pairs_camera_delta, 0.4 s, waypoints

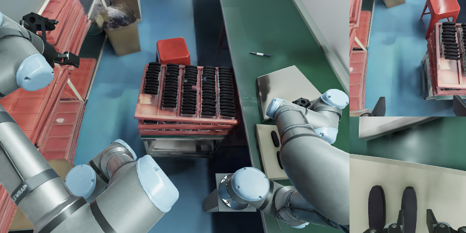R 548 88 937, 0 48 88, 100 -5 2, 33. L -396 -186 713, 2 4 100, 100 1 -2, 88. Camera 936, -1 -48 -88

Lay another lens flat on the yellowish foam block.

R: position x=+160 y=-99 z=+32 rotation rx=-0.1 ry=-6.7 rz=-12.1 grip=+1
